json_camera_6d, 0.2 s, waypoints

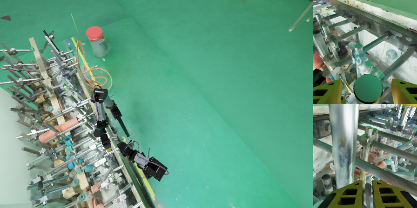R -391 381 1268, 33 94 2, 39 -12 -92, 5. L -309 370 1321, -66 -9 75, 34 85 40, 49. Camera 2270, 0 -48 -88
{"right": {"position": [-0.391, 0.381, 1.268], "rotation": [0.860, -0.314, 0.402, 0.385, -0.116, -0.916], "gripper": 0.005}, "left": {"position": [-0.309, 0.370, 1.321], "rotation": [0.673, -0.515, 0.531, 0.337, 0.852, 0.400], "gripper": 0.049}}

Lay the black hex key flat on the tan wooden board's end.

{"right": {"position": [-0.391, 0.381, 1.268], "rotation": [0.860, -0.316, 0.401, 0.385, -0.116, -0.916], "gripper": 0.000}, "left": {"position": [-0.293, 0.372, 1.303], "rotation": [0.672, -0.515, 0.532, 0.336, 0.853, 0.400], "gripper": 0.050}}
